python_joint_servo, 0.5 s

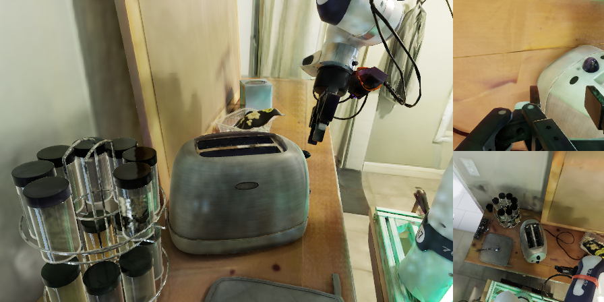R joints -28 -22 -22 -152 21 109 -67, 272 -153 130, 13 58 -81, -23 81 54, 46. Camera 269 532 422, 27 -85 -44, -95 -30 -1
arm.servo_j([-0.488, -0.383, -0.391, -2.660, 0.369, 1.902, -1.171])
arm.gripper.move(0.046)

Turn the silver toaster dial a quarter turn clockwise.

arm.servo_j([-0.346, -0.624, -0.126, -2.894, 0.294, 2.048, -1.032])
